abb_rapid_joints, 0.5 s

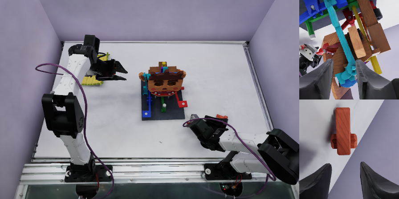R joints 43 70 13 -10 57 -37, 213 -315 41, 73 -46 -51, 52 -11 85, 34. L joints -6 104 96 -64 29 -87, 387 155 194, 21 -51 -84, 94 -13 31, 29. Camera -164 54 954, 49 -2 -87, -2 -100 1
T_ROB_R: MoveAbsJ [43.4,70.2,13.4,-10.1,57.1,-37.1], vmax, fine, tool0;
T_ROB_R: g_MoveTo 34.1;
T_ROB_L: MoveAbsJ [-5.5,104.2,96.2,-64.2,29.1,-87.1], vmax, fine, tool0;
T_ROB_L: g_MoveTo 28.8;

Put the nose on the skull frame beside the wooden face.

T_ROB_R: MoveAbsJ [38.5,73.8,11.5,2.7,53.4,-45.0], vmax, fine, tool0;
T_ROB_R: g_MoveTo 34.5;
